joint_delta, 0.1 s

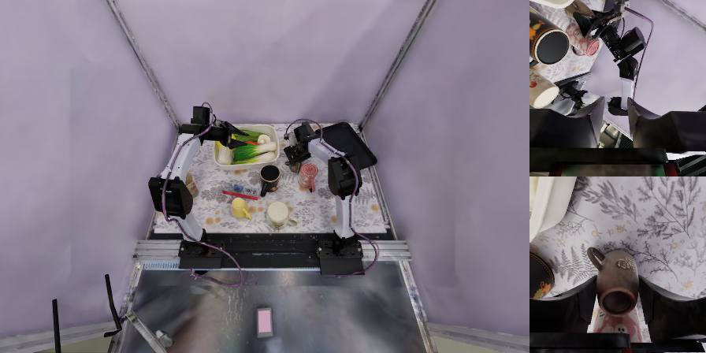R joints 19 124 95 -38 -5 -11, 450 -143 51, 36 22 -91, 52 -86 0, 62. L joints -7 101 97 -46 53 -73, 386 105 314, 30 -83 -46, 53 -25 81, 36. Camera -181 11 972, 51 1 -86, 1 -100 -1

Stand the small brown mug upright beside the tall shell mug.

R500496499502502500458 L493534542470514503501
